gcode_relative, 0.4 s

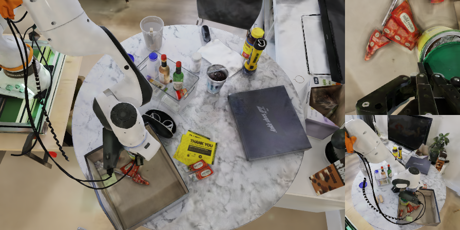R 473 -316 80, 0 1 -100, -16 99 1, 4. Camera 602 -595 974, -1 45 -89, 100 2 0

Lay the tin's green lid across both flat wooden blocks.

G91 G1 X0.0 Y0.6 Z18.4 A-0.1 B0.1 C0.1 S0.0
